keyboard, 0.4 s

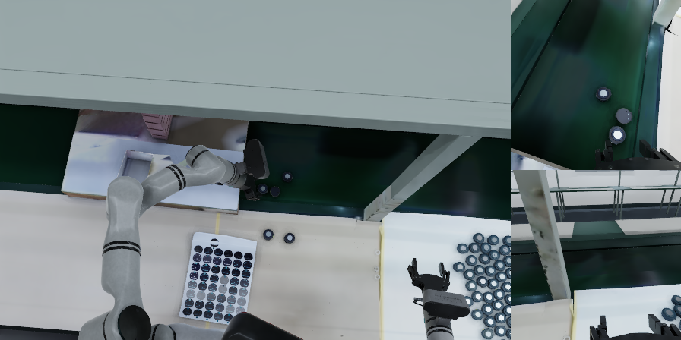R 443 1341 139, 13 58 80, 99 -1 -16, 64. L 1 1403 369, 37 93 7, 20 0 -98, 45. Camera 1459, 0 96 28, 100 0 0

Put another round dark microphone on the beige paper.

L> d14 f36 w7
